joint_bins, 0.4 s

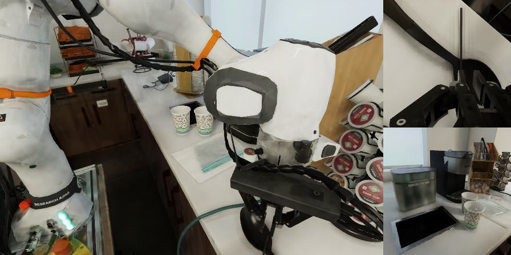R joints 4 20 -46 -118 10 130 -83, 426 -391 84, -10 -7 -99, -57 82 0, 16. Camera 201 -567 468, 34 80 -49, 90 -43 -7

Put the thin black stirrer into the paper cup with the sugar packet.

123 136 133 128 135 135 124 48
